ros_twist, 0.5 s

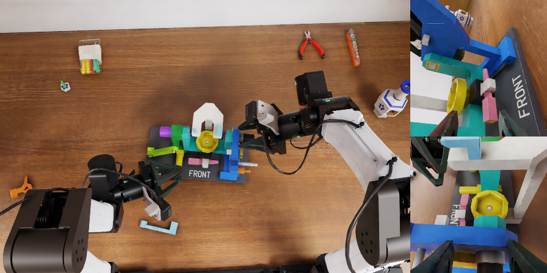R 322 -75 154, 3 84 -55, 100 -7 -5, 44. L 256 87 84, 31 -93 -20, -42 6 -91, 34. Camera 33 35 906, 36 -2 -93, -4 -100 1

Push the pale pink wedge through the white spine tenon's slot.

right_twist: {linear: {x: 0.001, y: -0.022, z: 0.020}, angular: {x: 0.02, y: -0.02, z: 0.00}}
right_gripper: {position: 0.045}
left_twist: {linear: {x: 0.000, y: 0.000, z: 0.000}, angular: {x: 0.00, y: 0.00, z: 0.00}}
left_gripper: {position: 0.034}
